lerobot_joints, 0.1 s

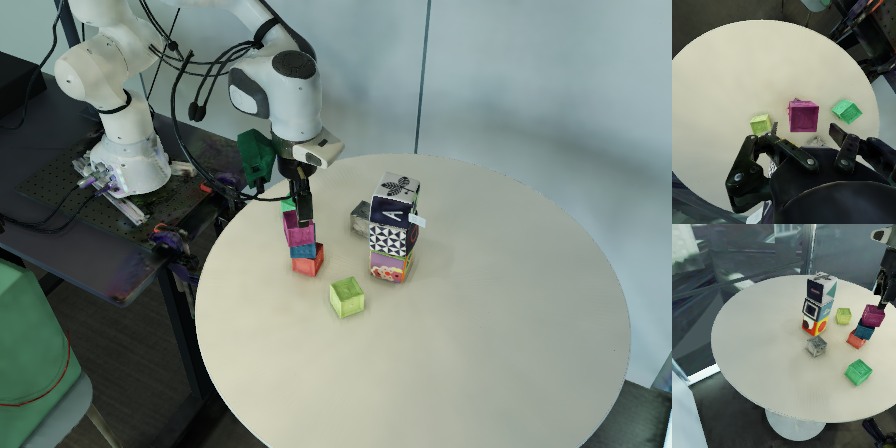R joints -8 5 -1 -128 0 131 -50, 522 -73 191, -3 1 -100, -68 74 2, 88. Camera 1067 -875 1115, -35 61 -71, 87 49 -1
{"j1.pos": -7.8, "j2.pos": 4.9, "j3.pos": -1.0, "j4.pos": -127.8, "j5.pos": 0.3, "j6.pos": 131.1, "j7.pos": -49.5, "grip.pos": 100}

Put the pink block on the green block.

{"j1.pos": -7.8, "j2.pos": 3.2, "j3.pos": -1.2, "j4.pos": -130.4, "j5.pos": 0.1, "j6.pos": 133.7, "j7.pos": -49.5, "grip.pos": 100}
